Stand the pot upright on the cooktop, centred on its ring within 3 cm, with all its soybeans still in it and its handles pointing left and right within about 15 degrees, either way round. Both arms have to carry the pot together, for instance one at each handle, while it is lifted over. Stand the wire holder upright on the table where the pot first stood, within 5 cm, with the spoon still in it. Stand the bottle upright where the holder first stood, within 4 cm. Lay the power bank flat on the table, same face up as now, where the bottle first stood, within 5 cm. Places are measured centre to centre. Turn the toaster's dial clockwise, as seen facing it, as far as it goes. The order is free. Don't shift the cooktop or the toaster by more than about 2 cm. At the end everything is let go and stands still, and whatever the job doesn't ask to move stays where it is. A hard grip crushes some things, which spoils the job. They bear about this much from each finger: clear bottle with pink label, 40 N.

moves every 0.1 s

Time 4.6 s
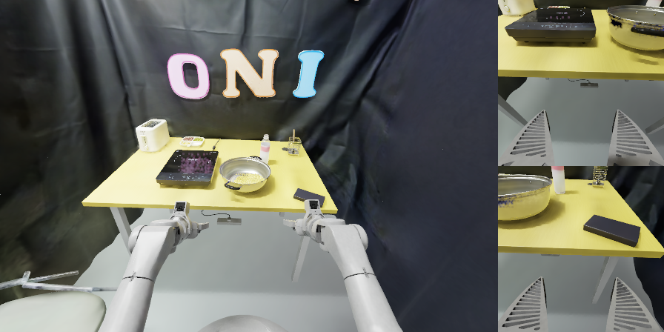C531 R566664413500566575600499501119e558604267 L450668407499568574600497503119e444605263 E500530

R495500500498495498490 L507497503499505503489 B500500502 E501497
R489500500496490495489 L513494506499509507489
R483500500494483491494 L520489512499516512494
R479500500493478488500 L526486515498522516500
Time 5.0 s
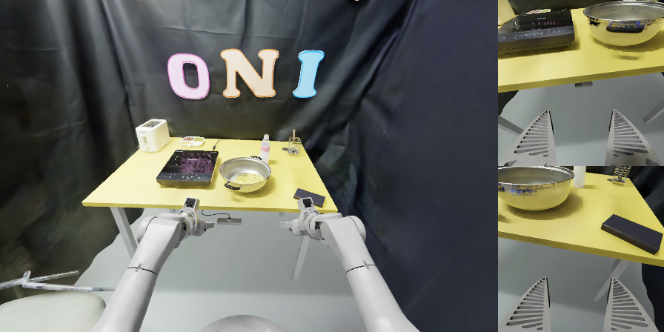C531 R559665412493569572599494516107e563604270 L458666409504569572599505490107e440603267 E500530

R478499499491474485500 L526481518498525520500
R478497499491471482500 L526477521498527522500
R481494499492470481500 L526474522499527522500
R483492499493471481500 L522471524500527522500
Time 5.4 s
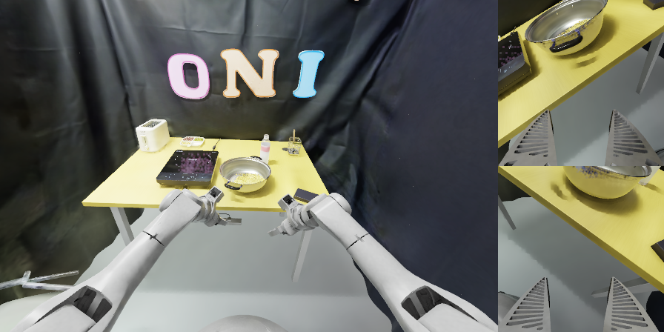C531 R543667407481582554576477561107e580598284 L477659416513575565579532447107e430589289 E500530

R483490498494472481500 L522469523499526522500
R481488498494473482500 L521465525500526523500
R479485494494473482500 L523459526500526522500
R476481492495473482500 L525456525499526522500
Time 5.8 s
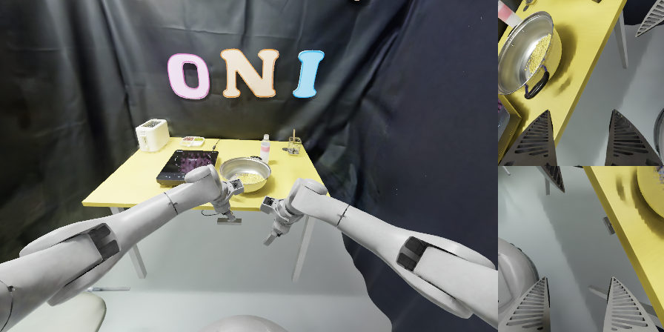C531 R534668400484591538543471586107e587588298 L488652419513582556545546423107e429571308 E500530

R474478484494474483500 L526455520499527522500
R472477478492476484500 L530455515499528521500
R473474470492478486500 L533461504499530519500
R476472464494478489500 L535467496499532518500
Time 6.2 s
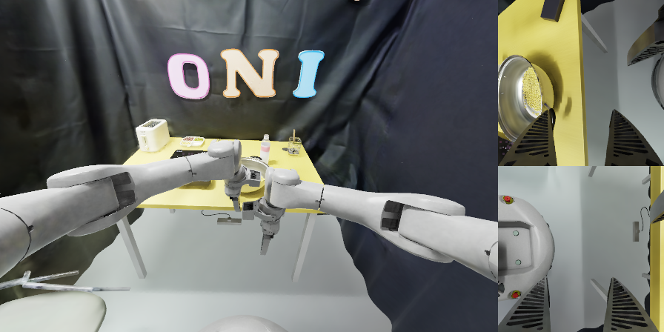C531 R523662384496598521500479598107e585574312 L502639421509589546490546412107e438547322 E500530

R481473457495478491500 L534475486499533517500
R486474453496477493500 L533479482500533517500
R490474452497477494500e518463515 L533484477500534516500
R493474450498476495500e518460515 L535486473499535515500
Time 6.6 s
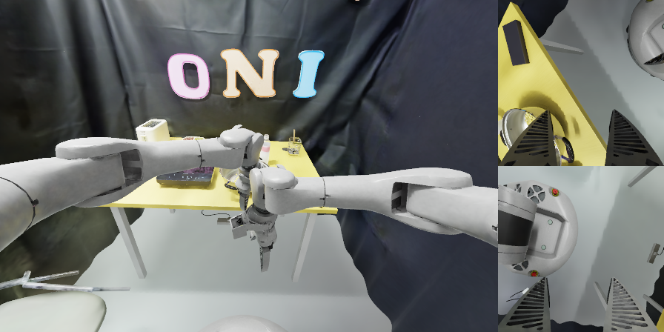C531 R519655364501599513471488595107e589564317 L513634413508591540447538424107e443536325 E500530

R495470454500476496500 L534489471499535514500e517467505
R495472451499476496500 L532491471500535513500e520466503
R497475448499477496500 L533487471501535511500
R497474449499476497500e504461511 L534489469500535511500
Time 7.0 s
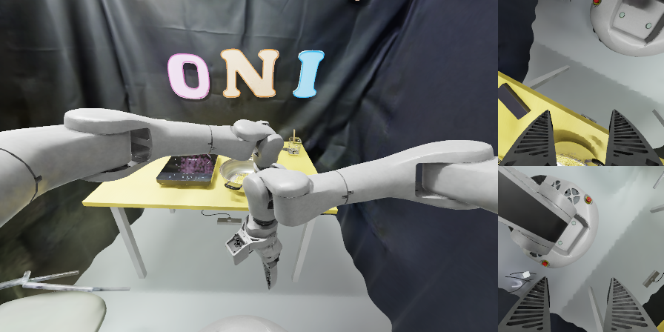C531 R518645340503599510438494578107e594551321 L528632399509594533409521464107e451524327 E500530

R498475447500476497500e500457513 L533494466500535511500
R497471452502476497500 L531496466501535511500e531476497
R499474450501477496500 L530497466501533510500e533476495
R501477451500478496500 L531493468501532509500
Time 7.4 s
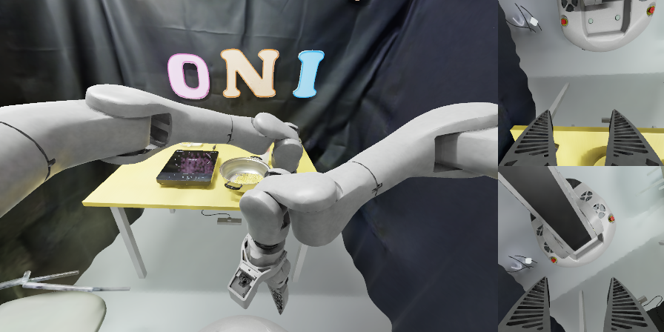C531 R518635318504599511416497554107e592538325 L540631385509595528401507510107e461517326 E500530

R501482461500483497500e482467510 L525495473501526507500
R501486469501486498500e480467509 L517498480501520506500
R500489484502491499500 L510499488500512504500
R501493490501495499500 L507499493500508502500
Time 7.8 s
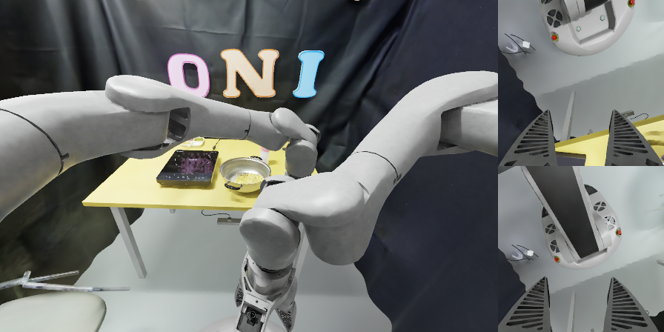C531 R518630307504599512408499539107e586528328 L546631377510596526406500534107e469514325 E500530

R501497496 L503500498501504501500
R501498499e495490502 Le504494498
Re496491501 Le504495498
R499498503 L503497500
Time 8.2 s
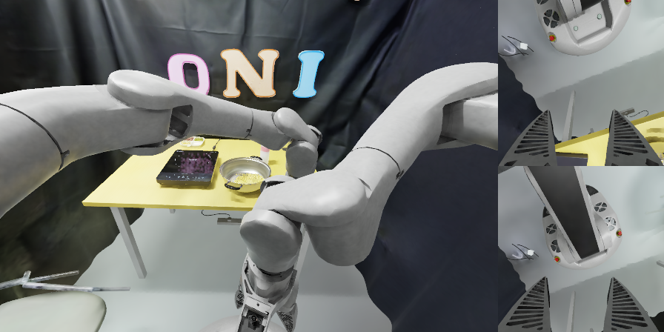C531 R518630306504599512408499538107e585526328 L546631377509596527407499536107e470513324 E500530

L503499498
L502499498
hold
hold
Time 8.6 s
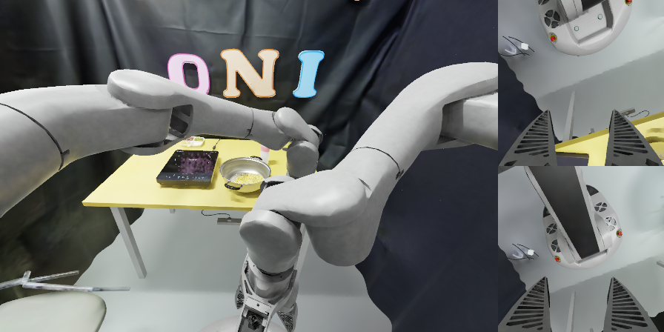C531 R518630306504599512407499538107e585526328 L547630377509596526407499536107e470513324 E500530

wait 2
B505501500
B510502500
B514503500
B518504500
B520505500
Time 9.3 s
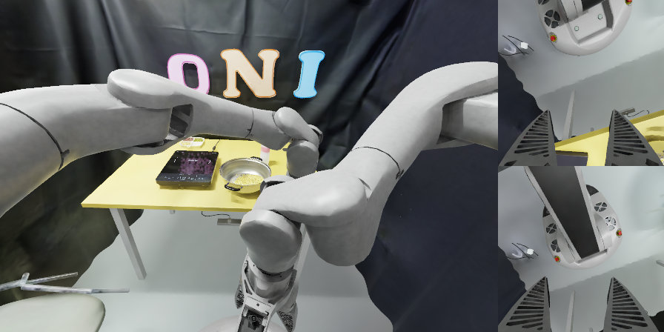C530 R515632302504599512408499539107e581529323 L544633372510596526407499537107e467515320 E500530

B521505500
B521505499
B522505499
B522505500
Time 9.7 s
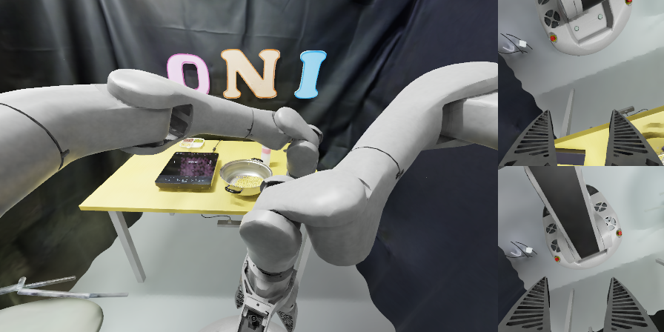C530 R514632308504599512408499538107e581528330 L543633378509596526407499536107e466515326 E500530

B522506500
B521506500
B521506499
B521506499
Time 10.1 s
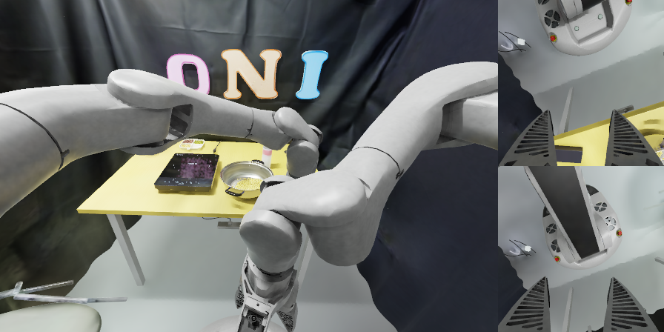C531 R514627303505599512408499539107e580523324 L543628373510596526407499537107e466510321 E500530

B521505500
B521505500
B522505499
B522505499
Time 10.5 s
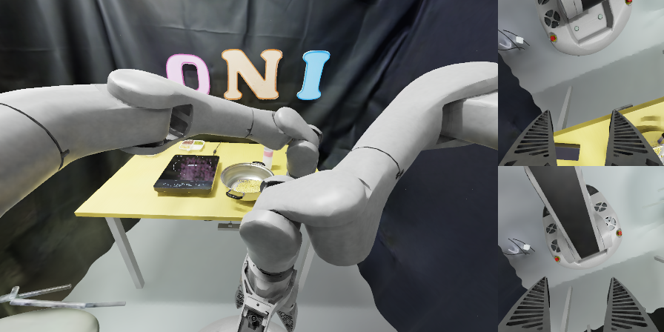C531 R514628305504599512408499538107e580524327 L542629376509596526407499537107e466511323 E500530

B522506499
B522506499
B521506500
B521506500
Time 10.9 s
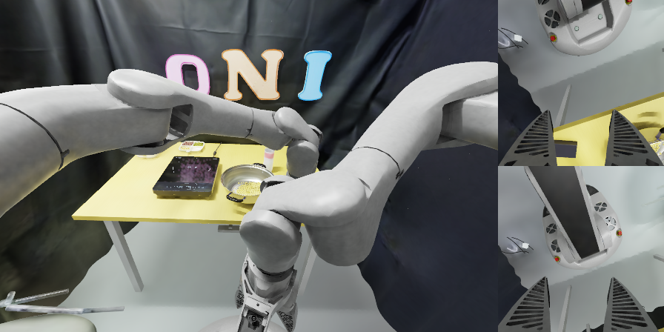C531 R514628305504599512407499538107e580525327 L542629376509596526407499536107e466511323 E500530

B521505499
B521505499
B521505499
B522505499
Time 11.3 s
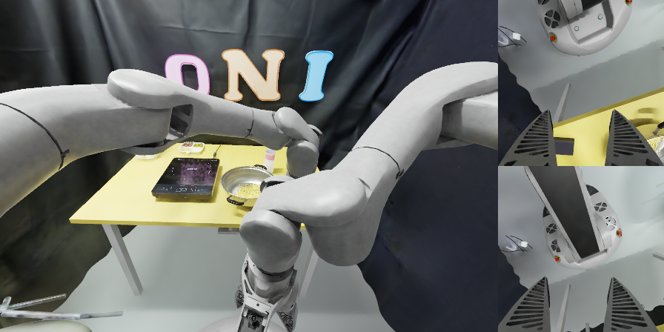C531 R514632302504599512407499538107e581528324 L543633373509596526407499536107e466515320 E500530

B522505499
B522506499
B522506499
B521506499
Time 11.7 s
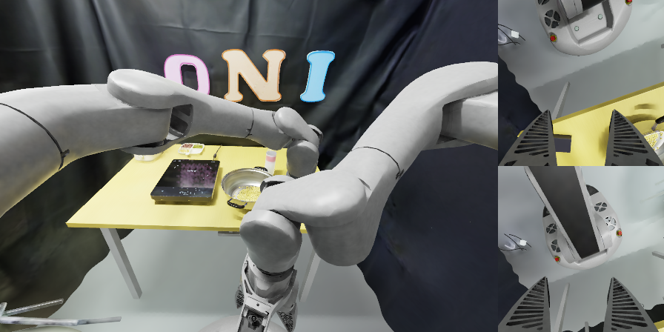C531 R512631302505599512408499540107e579528322 L542632372510596526408499539107e464514321 E500530

B521506499
B521505499
B521505500
B521505500
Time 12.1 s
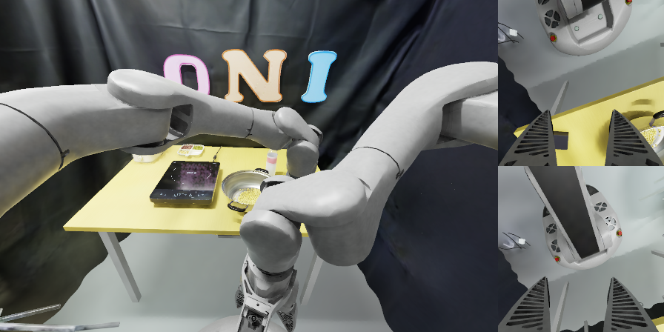C530 R516629304504599512407499537107e582525327 L543630375509596526406499535107e467512322 E500530

B522505499
B522506499
B522506499
B522506499
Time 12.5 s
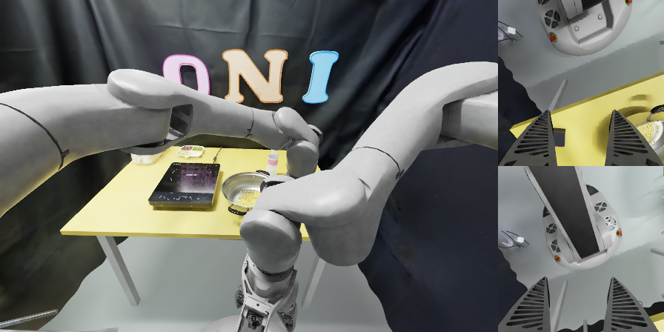C531 R513634306504599512408499538107e580530327 L542635376509596526407499536107e465517323 E500530

B521506499
B521505499
B521505499
B521505500
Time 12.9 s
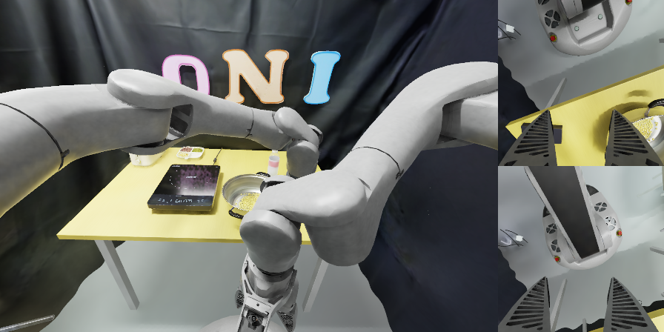C530 R515631303504599512408499538107e582528325 L544632374509596526407499536107e467514321 E500530

B521505500
B522505499
B522506499
B522506499
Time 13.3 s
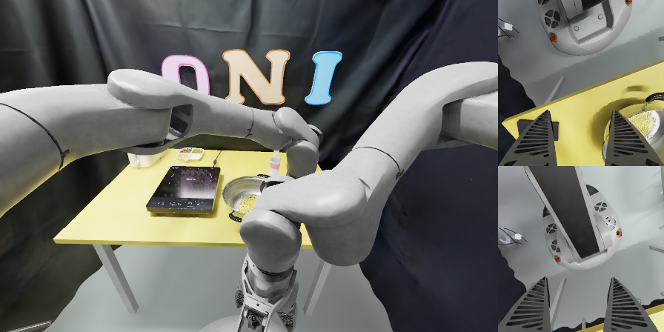C530 R510627304504599512408499538107e576523326 L538628375509596526407499536107e462510322 E500530

B522506499
B521506499
B521505500
B521505499
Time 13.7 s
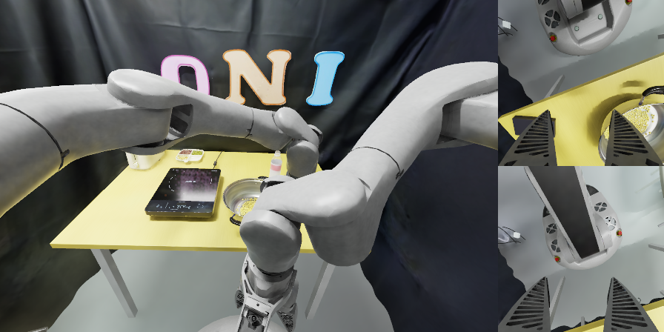C531 R516629307505599512408499538107e582526329 L545630378510596526407499537107e468512325 E500530

B521505499
B521505499
B522505499
B522506499
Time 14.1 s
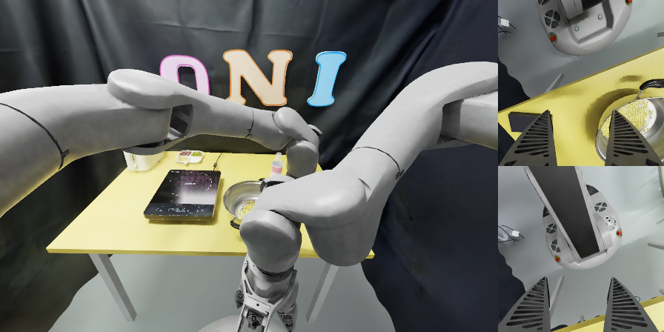C531 R512630305505599512408499539107e578527325 L541631375510596526407499538107e464513323 E500530

B522506500
B522506500
B521506499
B521505499
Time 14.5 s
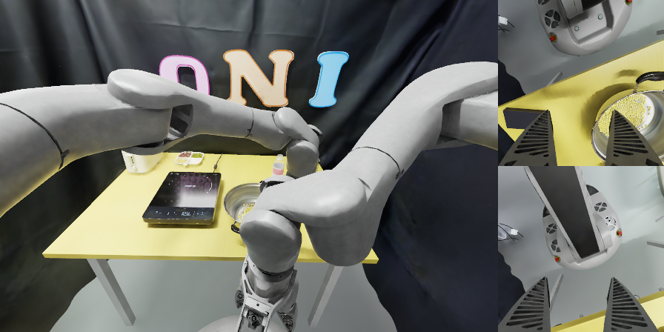C530 R517628304504599512407499538107e583524326 L545629375509596526407499536107e469511322 E500530

B521505499
B521505499
B521505499
B521506500
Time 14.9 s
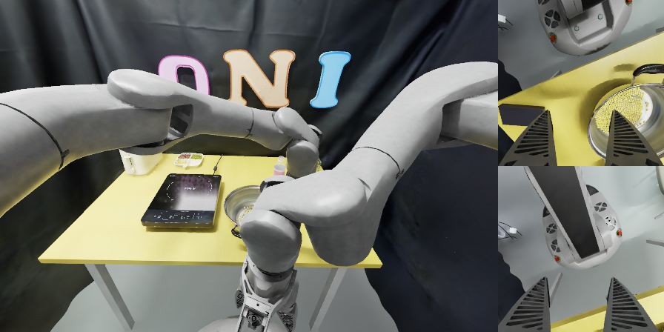C530 R509627306505599512408499539107e575523327 L538627376510596526407499537107e461510324 E500530

B522506499
B522506499
B522505499
B522505499
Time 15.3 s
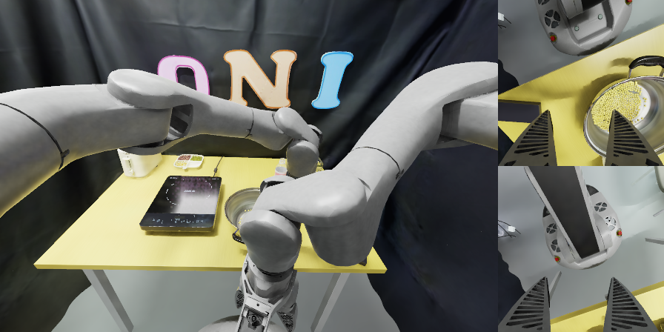C531 R518630306504599512408499538107e584527328 L547631376509596526407499537107e470513324 E500530

B521505499
B521505499
B521506499
B521506500
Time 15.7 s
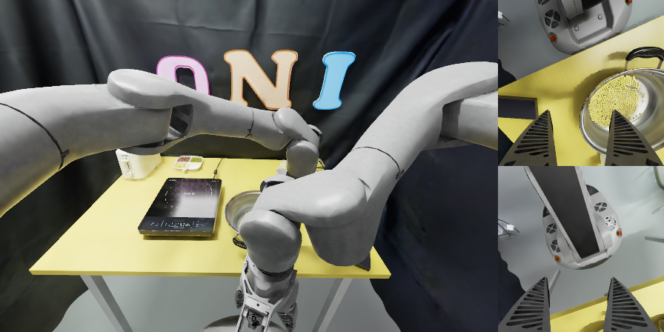C530 R512626304505599512408499539107e578522325 L541627374510596526407499538107e464509322 E500530

B521506499
B522506499
B522505499
B522505500
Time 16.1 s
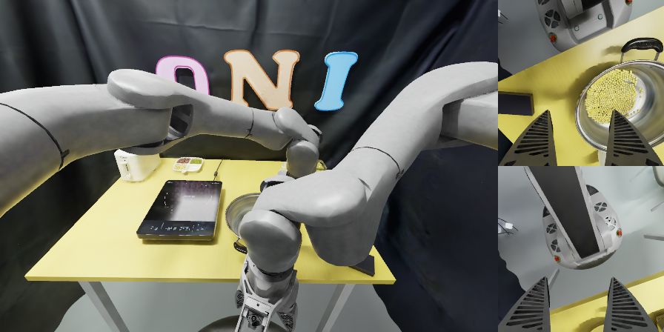C530 R510630305505599512408499539107e577527326 L539631375510596526407499537107e462513323 E500530

B522505500
B521505499
B521506499
B521506499
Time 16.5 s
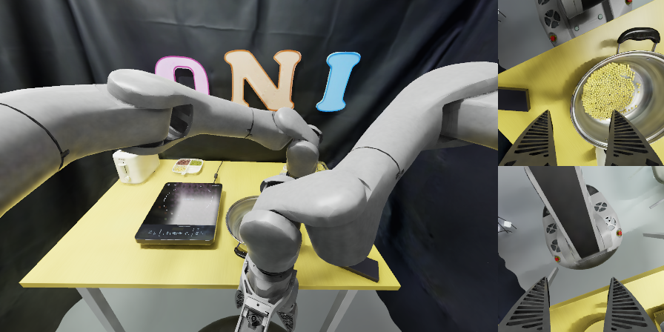C530 R514630309504599512407499538107e580526331 L542631380509596526407499536108e465513327 E500530

B521506499
B521506499
B521505499
B522505499
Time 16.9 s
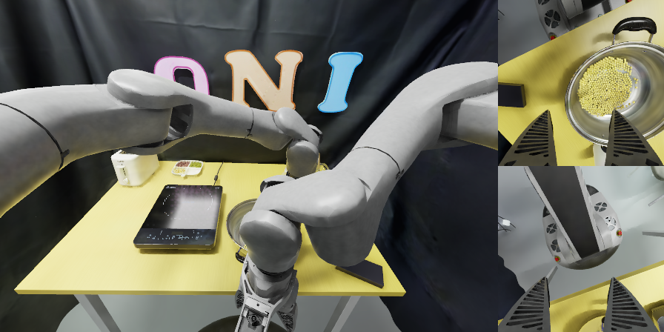C531 R514630306504599512407499538107e581526328 L543630376509596526407499536108e466513323 E500530

B522505499
B522505500
B522506500
B521506499
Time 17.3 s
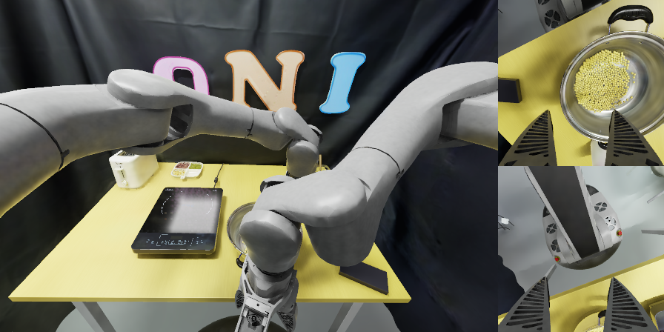C531 R515632305505599512408499538107e581529327 L543633376509596526407499537108e467515323 E500530

B521506499
B521505499
B521505499
B521505499
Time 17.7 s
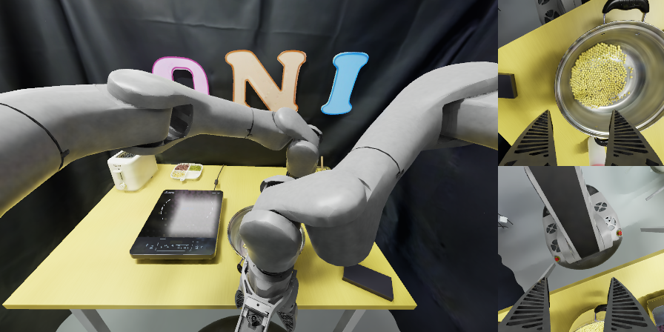C531 R514629304504599512407499538107e580526326 L542630375509596526407499536108e466512322 E500530

B522505499
B522506499
B522506499
B522506499
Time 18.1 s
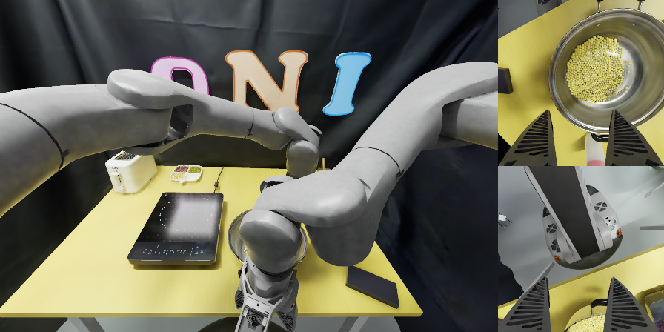C530 R512632307504599512407499538107e578529329 L540633377509596526407499536108e464515325 E500530

B521506500
B521505500
B521505499
B521505499
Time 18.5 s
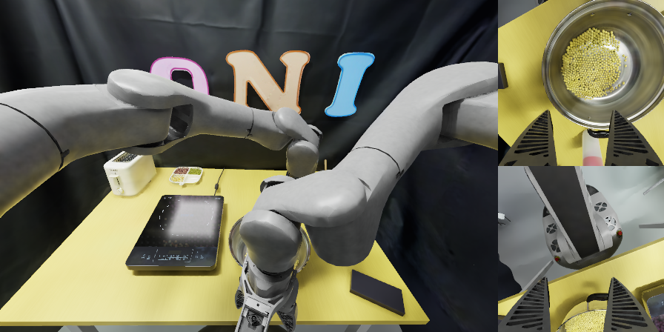C530 R516630306504599512408499538107e582526327 L544631376509596526407499536108e468513323 E500530

B521505499
B521506499
B522506499
B522506499
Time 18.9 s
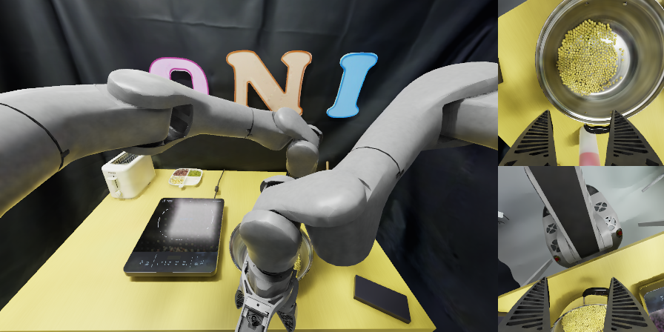C531 R519633302504599512407499538107e585530324 L547634372509596526407499536108e470516319 E500530

B522506499
B522505499
B521505499
B521505500
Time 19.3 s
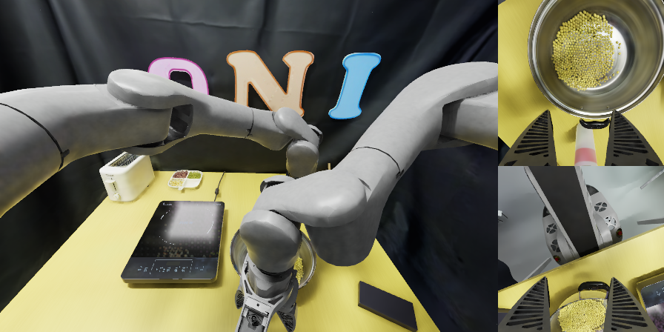C530 R512630305504599512408499538107e578527327 L540631376509596526407499536108e464513323 E500530

B521505500
B521505499
B521506499
B521506499
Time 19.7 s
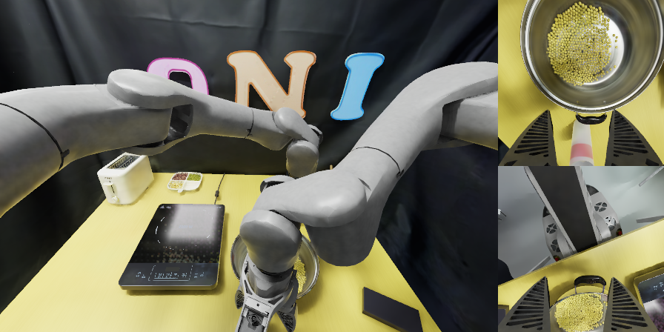C531 R512630305505599512408499539107e579526325 L542630375510596526407499538108e464513323 E500530

B522506499
B522506499
B522505499
B522505499
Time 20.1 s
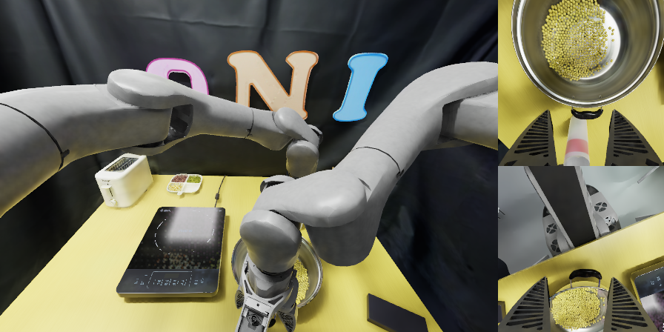C530 R516634304505599512408499538107e582530326 L544635375510596526407499537108e468517322 E500530

B521505499
B521505500
B521506500
B516505499
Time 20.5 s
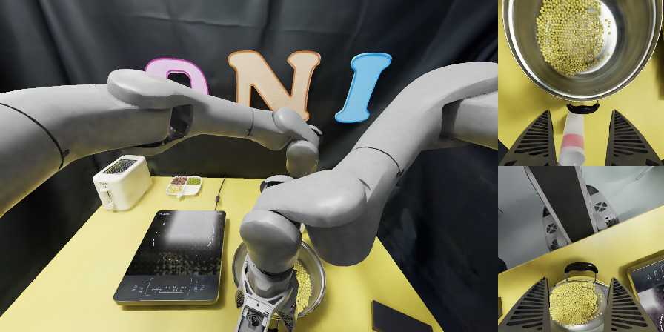C530 R515628305505599512408499538107e581524326 L543629375510596526407499537108e467511323 E500530

B512504500
B507503500
hold
hold
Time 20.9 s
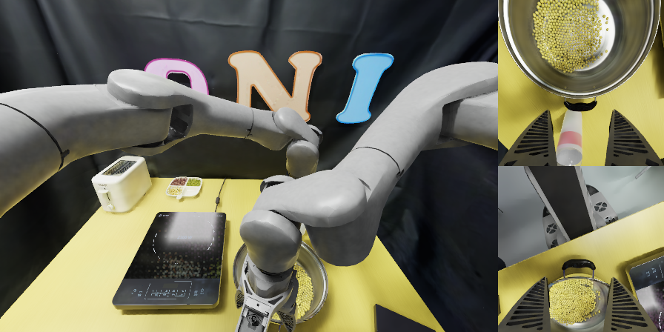C531 R515630303504599512407499538107e581527325 L544631373509596526407499536108e468514321 E500530

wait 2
R500514499 L502514501
R501528497 L504528501
R501536498e489513502 L504537503
R500537500e490513501 L505537505
